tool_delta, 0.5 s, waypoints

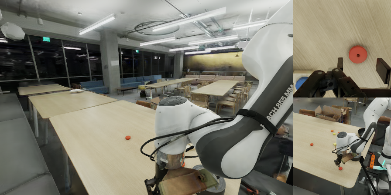R 59 424 292, -1 100 1, -96 0 -29, 52. Camera 488, 0 25 97, 100 1 0

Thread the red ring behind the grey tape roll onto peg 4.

R497506514500501501499
